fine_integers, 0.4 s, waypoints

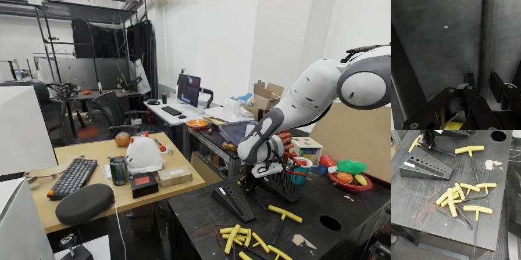R 647 -92 14, -5 0 -100, 33 95 -1, 25. Camera 251 595 618, 71 -60 -36, -64 -77 1
64747,-9199,1399,-5114,-30528,101,2527

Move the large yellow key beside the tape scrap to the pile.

65047,-9083,1109,-5281,-30665,-5,2440
